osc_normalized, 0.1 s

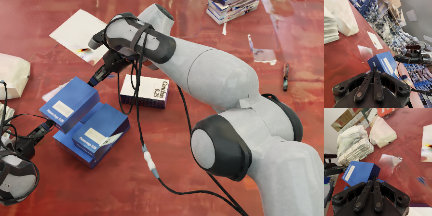R 652 205 130, -17 69 -71, 87 -23 -43, 0. L 505 312 118, 89 -28 -37, 9 -67 74, 0. Camera -13 -47 953, 58 2 -82, 3 -100 0

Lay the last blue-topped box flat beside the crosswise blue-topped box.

[-0.039, -0.008, -0.054, -0.004, 0.010, 0.004, 1.00, -0.028, -0.028, -0.049, -0.008, 0.007, 0.001, 1.00]
